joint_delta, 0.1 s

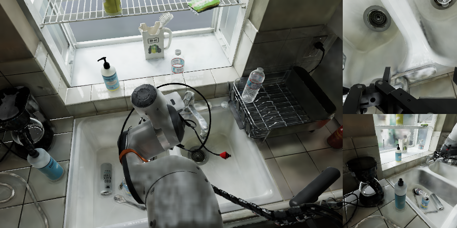R joints -2 -14 5 -135 -19 140 42, 549 -12 158, 34 -20 -92, 46 89 -2, 87. Camera 61 36 885, 59 -7 -80, -13 -99 -1

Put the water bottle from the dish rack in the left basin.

R482517448570528482395501
